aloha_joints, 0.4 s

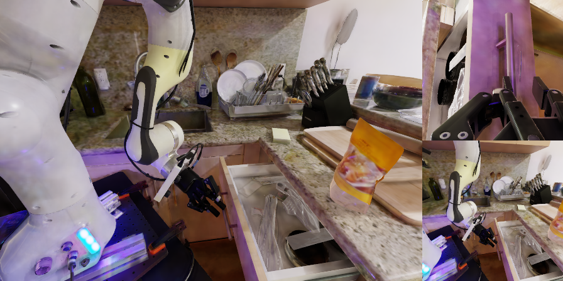R joints -11 34 16 -153 -101 107 73, 319 -162 71, 20 -87 -44, -43 33 -84, 31. Camera 39 -424 513, 61 64 -46, 72 -69 -1
[-0.186, 0.589, 0.278, -2.672, -1.771, 1.865, 1.275, 0.35]

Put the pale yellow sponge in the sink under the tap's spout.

[-0.173, 0.572, 0.277, -2.689, -1.755, 1.858, 1.275, 0.50]
